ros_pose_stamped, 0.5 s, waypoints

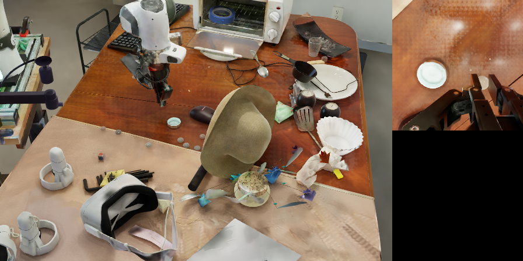R 525 -120 54, 3 -2 -100, -45 89 -3, 18. Camera 560 -1400 1009, 5 76 -65, 100 -6 0
pose: {position: {x: 0.5248, y: -0.1204, z: 0.0537}, orientation: {x: -0.229, y: 0.973, z: -0.012, w: 0.013}}
gripper: {position: 0.0177}

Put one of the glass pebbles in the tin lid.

pose: {position: {x: 0.5507, y: -0.1663, z: 0.0568}, orientation: {x: -0.041, y: 0.999, z: -0.003, w: 0.006}}
gripper: {position: 0.0079}
